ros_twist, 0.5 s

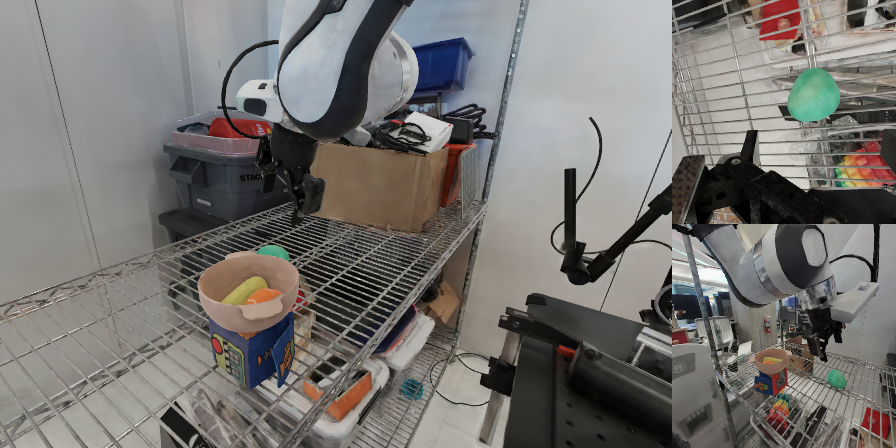R 747 -76 153, 38 -15 -91, -90 16 -40, 89. Camera 354 333 345, 52 -77 -37, -82 -57 4

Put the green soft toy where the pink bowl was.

finished: true
